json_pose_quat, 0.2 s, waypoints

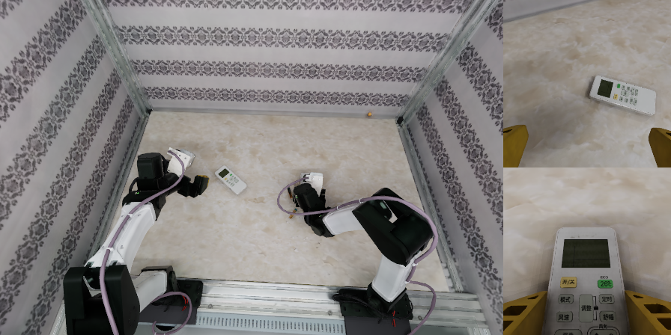R 366 -133 14, 82 -6 -57, -6 -100 1, 53. L 336 265 153, 72 -35 -59, -43 -90 1, 92. Camera -88 45 872, 53 3 -85, 5 -100 -1
{"right": {"position": [0.366, -0.133, 0.014], "rotation": [0.020, 0.885, -0.024, 0.464], "gripper": 0.053}, "left": {"position": [0.336, 0.265, 0.153], "rotation": [0.105, 0.871, -0.194, 0.439], "gripper": 0.092}}

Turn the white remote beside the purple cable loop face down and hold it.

{"right": {"position": [0.366, -0.133, 0.054], "rotation": [0.024, 0.886, -0.028, 0.462], "gripper": 0.038}, "left": {"position": [0.348, 0.225, 0.163], "rotation": [0.111, 0.793, -0.332, 0.499], "gripper": 0.093}}
